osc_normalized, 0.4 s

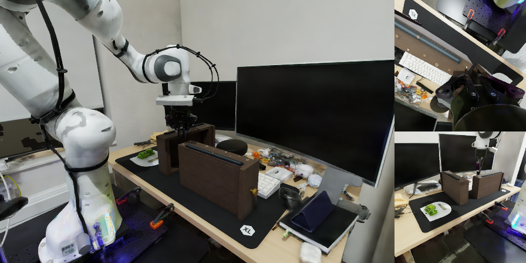R 374 -6 230, 0 2 -100, -48 88 1, 19. Camera -164 -589 488, 70 65 -29, 67 -74 -3

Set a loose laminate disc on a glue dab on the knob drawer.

[-0.017, -0.285, -0.004, 0.005, -0.004, -0.076, 0.57]
